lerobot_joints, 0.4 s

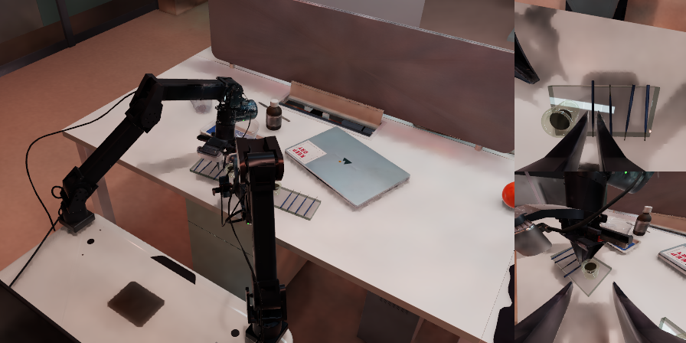R joints 39 118 42 60 -9 -3, 358 29 48, 63 72 -28, 75 -66 0, 58. L joints -22 143 128 -85 7 150, 391 110 23, -25 -4 -97, -13 99 -1, 13. Camera -508 -617 940, 65 43 -63, 56 -83 0
{"right_j1.pos": 39.3, "right_j2.pos": 118.0, "right_j3.pos": 42.5, "right_j4.pos": 60.0, "right_j5.pos": -8.6, "right_j6.pos": -2.9, "right_grip.pos": 66, "left_j1.pos": -21.8, "left_j2.pos": 142.8, "left_j3.pos": 127.5, "left_j4.pos": -85.3, "left_j5.pos": 7.2, "left_j6.pos": 150.3, "left_grip.pos": 15}

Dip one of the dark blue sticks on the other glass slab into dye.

{"right_j1.pos": 39.3, "right_j2.pos": 118.0, "right_j3.pos": 42.5, "right_j4.pos": 60.0, "right_j5.pos": -8.6, "right_j6.pos": -2.9, "right_grip.pos": 66, "left_j1.pos": -23.4, "left_j2.pos": 133.3, "left_j3.pos": 116.6, "left_j4.pos": -78.3, "left_j5.pos": 3.6, "left_j6.pos": 148.0, "left_grip.pos": 16}
